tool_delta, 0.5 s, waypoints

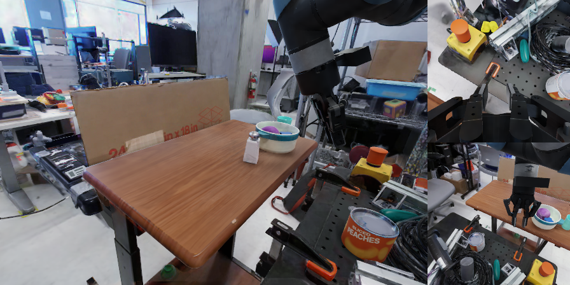R 270 148 434, 46 88 -10, -15 -4 -99, 28. Camera 251, 2 38 92, 100 -6 0

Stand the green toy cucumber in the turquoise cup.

R520572580497532510501
